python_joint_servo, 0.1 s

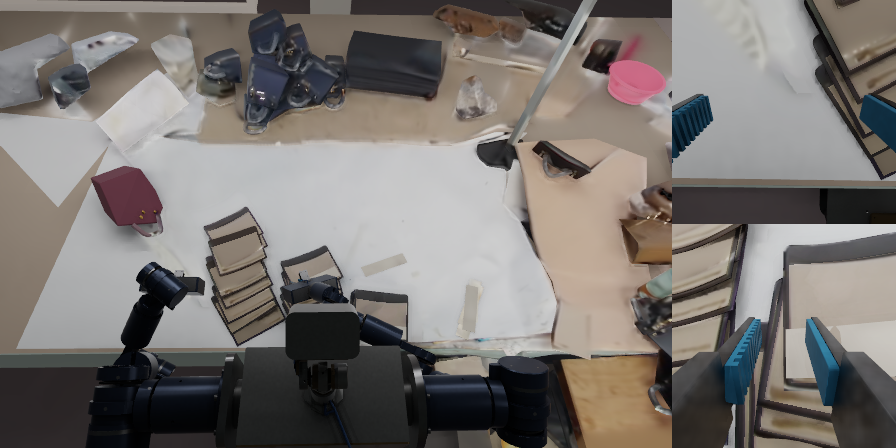R joints 125 -120 29 57 -1 -60 -129, 450 97 74, 50 45 -74, 40 -88 -25, 28. L joints -106 -75 116 -134 -15 128 -35, 386 438 145, 26 3 -96, 0 -100 -3, 92. Camera -144 -6 1350, 55 -2 -84, -1 -100 2
right.servo_j([2.190, -2.092, 0.512, 0.992, -0.014, -1.055, -2.254])
right.gripper.move(0.028)
left.servo_j([-1.849, -1.314, 2.031, -2.339, -0.267, 2.227, -0.618])
left.gripper.move(0.092)

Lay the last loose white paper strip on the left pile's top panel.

right.servo_j([2.262, -2.021, 0.526, 1.126, 0.091, -1.215, -2.298])
